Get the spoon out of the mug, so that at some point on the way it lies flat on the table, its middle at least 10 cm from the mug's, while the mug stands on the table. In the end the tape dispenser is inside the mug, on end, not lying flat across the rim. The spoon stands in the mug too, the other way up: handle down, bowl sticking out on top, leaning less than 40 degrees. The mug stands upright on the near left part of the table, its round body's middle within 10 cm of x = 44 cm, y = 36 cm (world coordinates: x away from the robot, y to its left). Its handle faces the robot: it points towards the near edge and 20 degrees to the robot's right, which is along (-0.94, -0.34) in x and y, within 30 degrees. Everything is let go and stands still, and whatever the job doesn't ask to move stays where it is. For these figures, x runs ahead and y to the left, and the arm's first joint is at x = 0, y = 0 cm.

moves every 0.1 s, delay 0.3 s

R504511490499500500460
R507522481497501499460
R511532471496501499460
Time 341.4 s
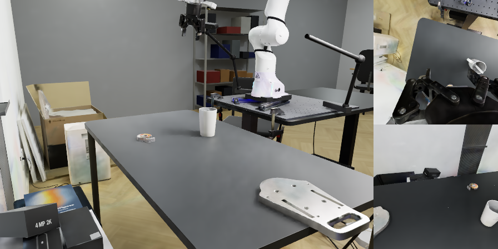C515 R505495637490597524573523435088e615406677

R510528474496501499460
R511529473496502499475
R511530471495502499483
R512533467494503499500
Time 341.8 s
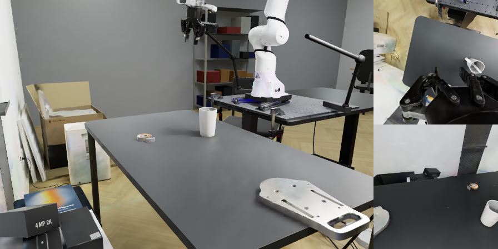C515 R506500633491597523573522436052e614406676

R510526474495502499500
R511527473495503499500
R512528471495503499500
R513532468494503499500
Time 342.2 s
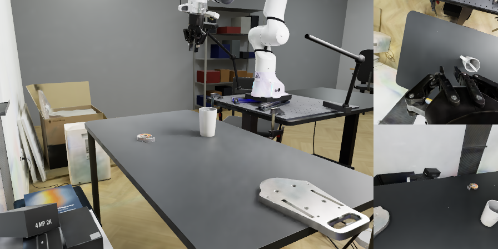C515 R509509625493598520573519435030e611406673

R511526474496502499500
R511528474496502499500
R512529471495503499500
R513533467494503499500
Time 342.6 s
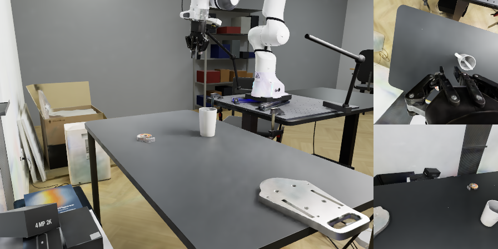C515 R513519617494599516573515434030e607407670

R511526474495503499500
R511527474495503499500
R512528472495503499500
R513532468494503499500
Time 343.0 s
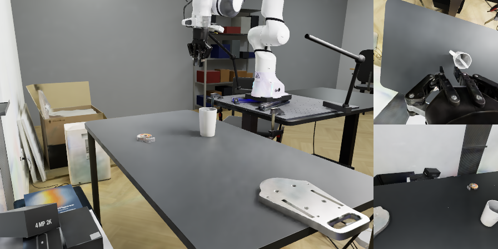C515 R515526610495599513573512433030e603407667

R512526474495502499500
R512527473496502499500
R512529472495503499500
R513530469495503498500
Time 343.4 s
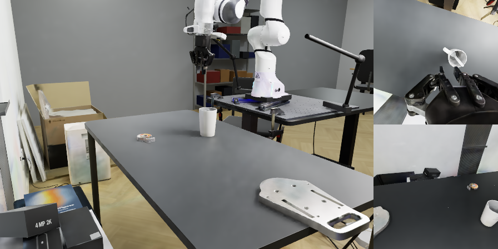C515 R518534603496599509572509432030e599408663

R511525474495503498500
R510523477496503499500
R507519479496503499500
R506516480496503499500
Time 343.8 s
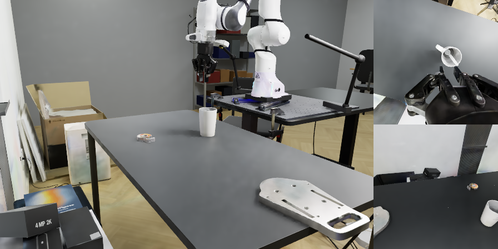C515 R521543596498600506572506431030e594410659

R506514481497503499500
R505511483497503499500
R503509483497502500500
R502507484497502500500
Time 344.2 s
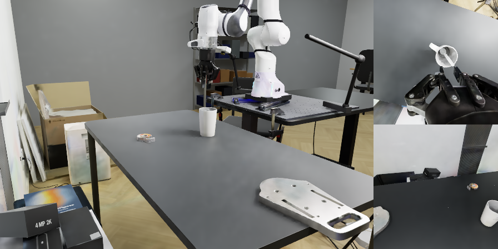C515 R524550591499600504572503430030e590412655

R502506485497502500500
R502506485497503499500
R502506485497503499500
R501504487498503499500
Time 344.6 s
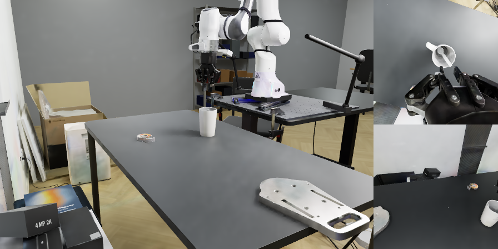C515 R525553589499600503572502430030e589413653

R500502488
R500500489
R500499490
R500499491
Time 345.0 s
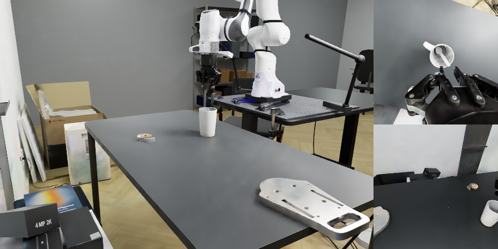C515 R525554588500600502571501430030e588413652

R500499492
R500500493
R500500495
R500501497
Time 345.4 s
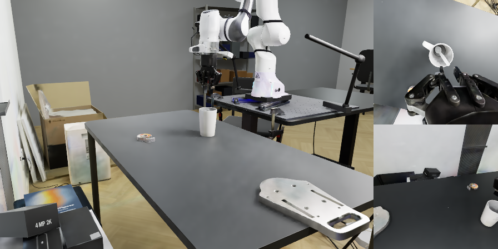C515 R525554586500600501571501429030e587413652

hold
hold
hold
hold
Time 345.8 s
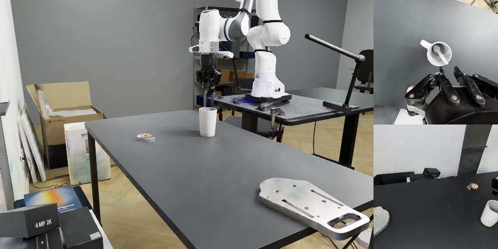C515 R525554585500600500570500428030e587414651

hold
R496506506499492499500
R491513511499486498500
R487519515498480497500
R483523519498477497500
R482525520498476497500
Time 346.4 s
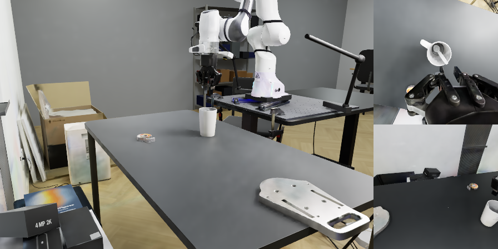C515 R525555585501600500572500430030e586414651

R483525518498475497500
R485526516497476496500
R486526513497477496500
R489520509498483497500
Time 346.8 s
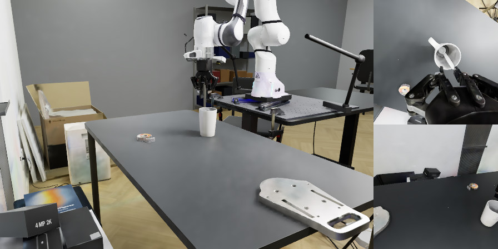C515 R521561590503600499585497447030e581416650

R492519505499489499500
R496518502499493499500
R498517501499494500500
R498513502499495500500
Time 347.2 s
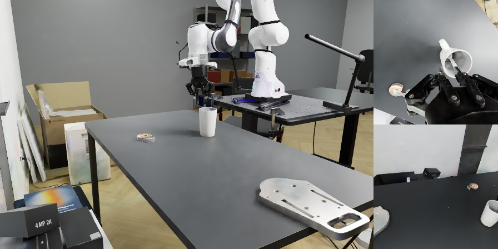C515 R517569594507600498593493464030e575420650

R497511502500496500500
R497510503500496500500
R497509503500496500500
R497510503500496500500
